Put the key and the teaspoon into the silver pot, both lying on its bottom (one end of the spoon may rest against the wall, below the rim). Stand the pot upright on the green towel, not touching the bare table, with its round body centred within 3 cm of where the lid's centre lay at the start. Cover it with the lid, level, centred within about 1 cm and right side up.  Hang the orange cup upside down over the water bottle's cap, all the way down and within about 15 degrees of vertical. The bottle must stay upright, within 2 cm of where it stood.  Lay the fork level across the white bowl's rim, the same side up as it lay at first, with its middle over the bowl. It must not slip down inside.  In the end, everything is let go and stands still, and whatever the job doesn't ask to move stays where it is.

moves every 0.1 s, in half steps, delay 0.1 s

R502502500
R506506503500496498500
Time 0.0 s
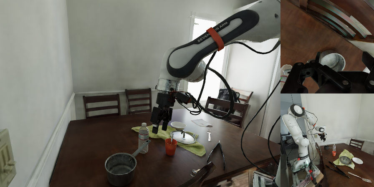C512 R518576379485597481443476421084e620465332

R523522510502484496460
R538538518505474492460
R556554528507462489460
R565564533509456487465
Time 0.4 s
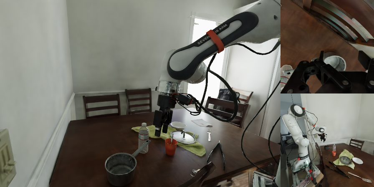C512 R521579380489598481448478417067e620465332

R571566537509452487474
R570568539509452487484
R568568541511450489494
R568568541511450489500
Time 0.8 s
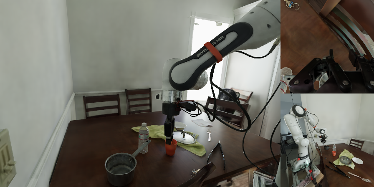C512 R532588384500599484467485407036e617465335

R568568541511450489500
R568568541511450489500
R568568541509450489500
R568568541509450487500
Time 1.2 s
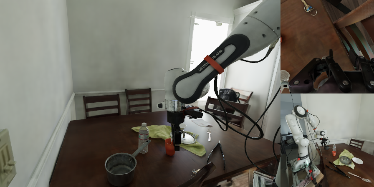C512 R542598389510599490490491401037e614465337

R568568541509450487500
R566568541509450489500
R566568539509450489500
R566568539509450489500
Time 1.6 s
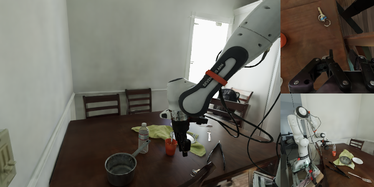C512 R552608394519598499514496401037e611465340

R547548529507464493500
R542544526505468494500
R538538526505470494500
R537536528505470494500
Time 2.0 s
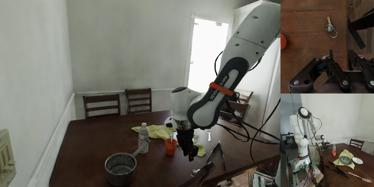C512 R560616397524597506532498405037e607466343

R530528523504476496500
R524526521502480498500
R520524518502482498500
R520522518502482498500
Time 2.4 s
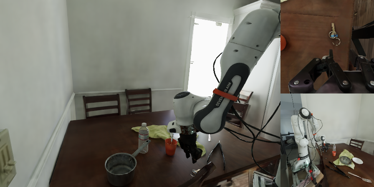C512 R565620400526596511542499409037e605467346

R518520516502484498500
R515516514502488500500
R513514513502490500500
R513514513502490500500
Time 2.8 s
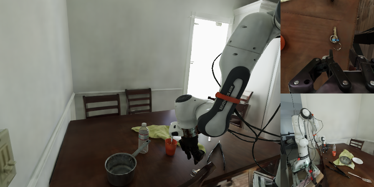C512 R567623401527595514548499413037e604467348

R513514513502490500500
R511514511502492500500
R507510509
R503508508
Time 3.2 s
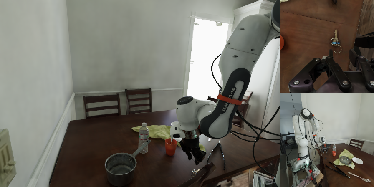C512 R569625402527595516553499415037e603468349

R501504506
R499504508
R499502508
R499502508
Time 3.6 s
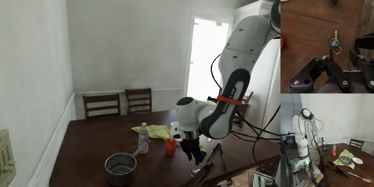C512 R569625402527595516554499416037e603468349

R501502506
R502502504
hold
hold
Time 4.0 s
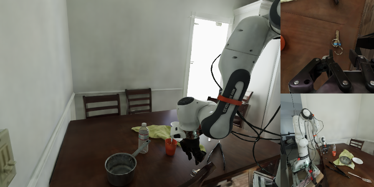C512 R570625403526595516553500415037e603468350

hold
hold
hold
R508524503
R516546506500498500500
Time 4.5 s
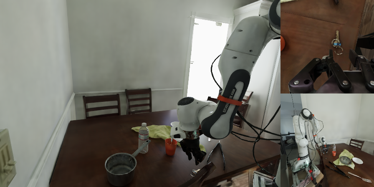C512 R570625403526595516553500415037e602468350

R516548504
R518554506
R513550507498498500500
R511546513
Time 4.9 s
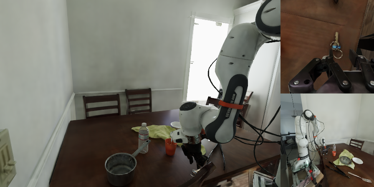C512 R572632402526595516554500416037e598470355

R506540519
R502528518
R498524520
R496520520
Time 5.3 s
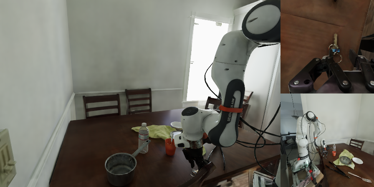C512 R574637403525595516555499416037e594473360

R498520520
R498520518
R498522518
R498520518
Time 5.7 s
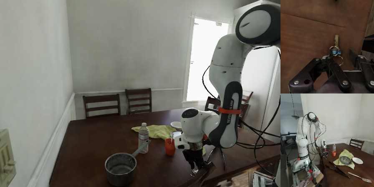C512 R575640403525595516555499416037e592475362

R496516516
R494510516
R493504513
R491502513
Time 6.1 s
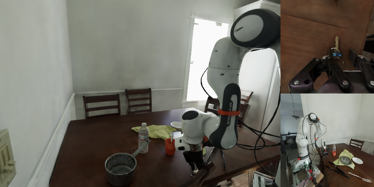C512 R576642404525596515554499416037e590476364

R491500513
R491500513
R493500511502498498463
R495502508502498498463
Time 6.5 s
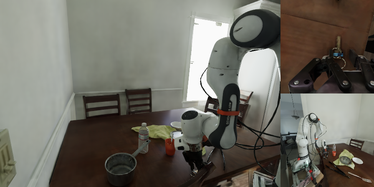C512 R575642405525595516554500416035e590476364

R500502504502498498466
R502500502500498498476
R504502496500500498484
R504502496498500498495
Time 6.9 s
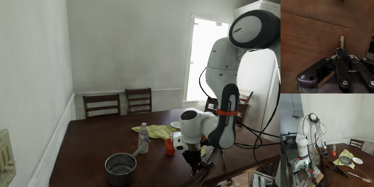C512 R574642406525595517555501417003e589476364

R504502496
R504502496
R504502496
R504502496
R504502496
R504502496
R504502496
R504502496
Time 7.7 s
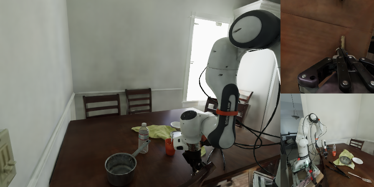C512 R574642406525595517555500417000e589477364

R504502496
R504502496
R504502496
R504502496
R504502496
R504502496
R504502496
R502500496
R502500496
R495472491
R487444487
R482420482
